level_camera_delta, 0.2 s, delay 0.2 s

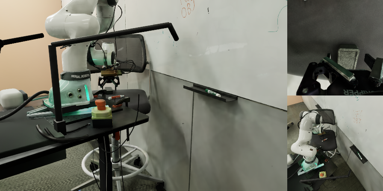R -249 442 1668, -4 99 16, -97 0 -23, 89. Camera 385, 0 28 96, 100 0 0

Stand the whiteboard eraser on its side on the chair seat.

R500504504501501500500
